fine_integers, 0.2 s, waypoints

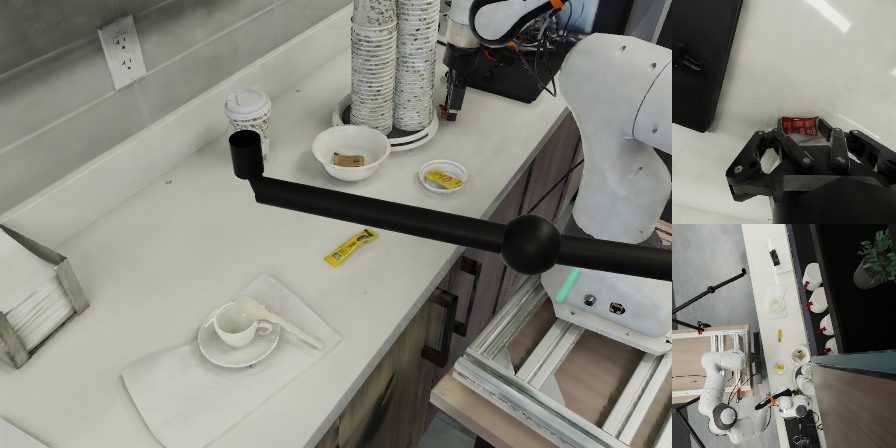R 455 -305 10, 4 4 -100, -58 82 1, 66. Camera -125 732 729, 49 -55 -68, -75 -66 -2
45465,-30511,1048,-9400,29468,352,6632

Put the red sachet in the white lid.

45407,-30420,1069,-9387,29462,329,4937
